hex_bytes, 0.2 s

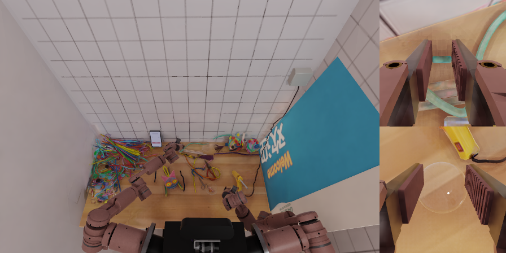R 247 1271 393, 27 85 45, 84 1 -54, 38. L -89 1345 768, 20 82 53, 94 0 -34, 18. Camera 1364, -1 82 57, 100 2 0

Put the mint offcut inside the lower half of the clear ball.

80080080080080080083E8047FA7E2800800800D1A
